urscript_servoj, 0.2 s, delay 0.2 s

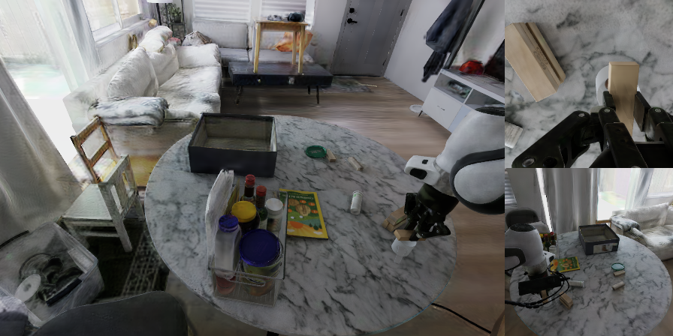R joints -20 2 1 -153 2 156 -76, 397 -137 76, 0 0 -100, -81 58 0, 24. Camera 361 470 583, 59 -53 -61, -63 -77 6
servoj([-0.3534, 0.0292, 0.0238, -2.6669, 0.0426, 2.7228, -1.3335])
rq_move(186)

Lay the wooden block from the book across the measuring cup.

servoj([-0.3501, 0.0346, 0.0215, -2.6593, 0.0417, 2.7154, -1.3320])
rq_move(220)
